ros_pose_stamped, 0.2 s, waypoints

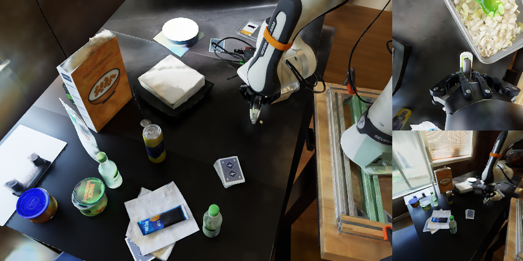R 322 -147 48, 0 -1 -100, -100 5 0, 20. Camera 416 534 856, 10 -55 -83, -99 -17 0
pose: {position: {x: 0.3219, y: -0.1467, z: 0.0477}, orientation: {x: 0.689, y: -0.724, z: 0.002, w: 0.001}}
gripper: {position: 0.0196}

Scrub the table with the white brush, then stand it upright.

pose: {position: {x: 0.3294, y: -0.1419, z: 0.0572}, orientation: {x: 0.688, y: -0.726, z: 0.001, w: 0.001}}
gripper: {position: 0.0000}
